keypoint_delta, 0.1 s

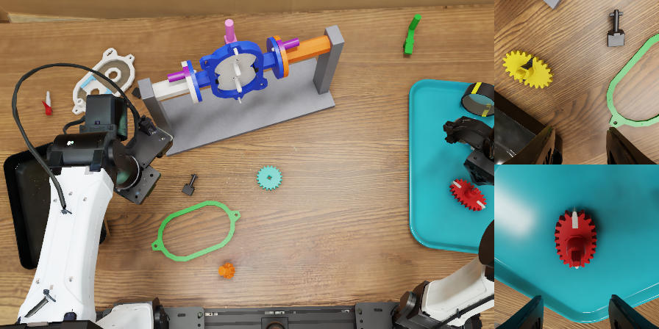R 450 787 250, 17 97 -17, 73 -1 68, 44. L -220 739 225, 0 99 15, 84 9 -53, 35. Camera 908, -2 94 33, 100 2 0

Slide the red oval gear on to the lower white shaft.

R503501503505499498497501493 L457515555492501471506502501
